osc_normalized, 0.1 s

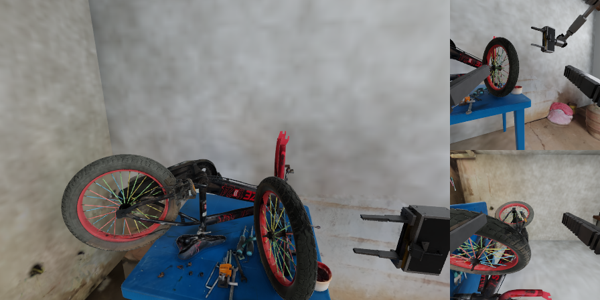R 566 -344 413, 15 99 0, -1 1 100, 92. L 274 -50 201, 73 -60 34, -63 -77 0, 92. Base. Head 0 17. Camera 124 -2 766, 96 0 -29, 0 -100 0

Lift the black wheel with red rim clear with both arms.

[0.000, 0.000, 0.000, 0.000, 0.000, 0.000, -1.00, 0.000, 0.000, 0.000, 0.000, 0.000, 0.000, -1.00, 0.025, -0.019, 0.004, 0.000, 0.000]
